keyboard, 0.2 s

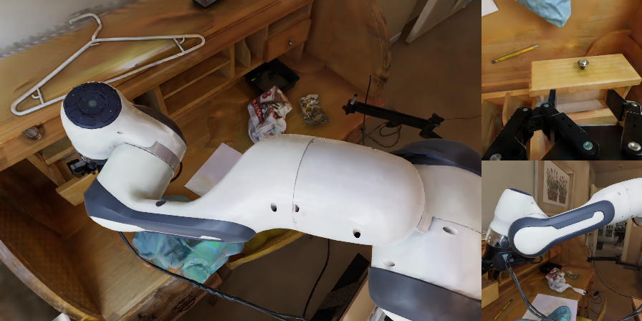R -315 588 349, -36 89 28, -77 -12 -62, 63. Camera 1054, 0 86 52, 100 0 0

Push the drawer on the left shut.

> d4 f26 w2 i3 j1 x41
